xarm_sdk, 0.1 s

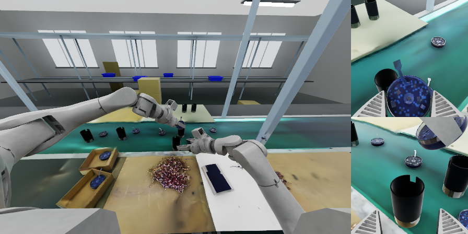R 369 -28 84, 62 55 -57, 67 -74 1, 82. L 442 -4 192, 58 -46 -67, -63 -78 0, 64. Base. Camera -121 26 573, 87 0 -50, 0 -100 0
right.set_servo_cartesian([369.2, -27.5, 84.1, 178.8, -55.4, 43.0])
right.set_gripper_position(581)
left.set_servo_cartesian([442.1, -4.4, 192.3, -179.6, -47.6, -39.3])
left.set_gripper_position(450)
base.move(0.0, 0.0, 0.0)

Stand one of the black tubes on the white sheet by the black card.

right.set_servo_cartesian([369.9, -28.7, 81.7, 179.5, -55.1, 42.3])
right.set_gripper_position(594)
left.set_servo_cartesian([442.3, -4.3, 192.1, -179.6, -47.6, -39.4])
left.set_gripper_position(166)
base.move(-0.3, -0.2, 0.0)
